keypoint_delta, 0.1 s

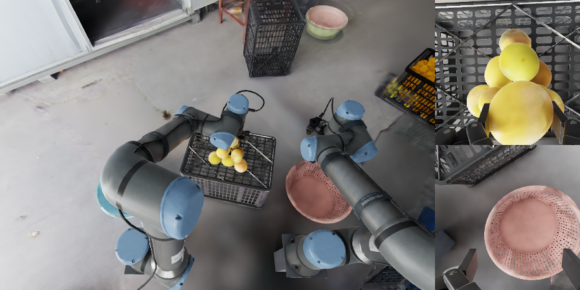R 442 907 487, 0 100 0, 68 0 74, 87. L 77 937 583, -1 99 14, 98 3 -21, 62. Camera 1409, 1 86 51, 100 -1 0

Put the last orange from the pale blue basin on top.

R500500500497500497503500503 L500525500462499508538502492
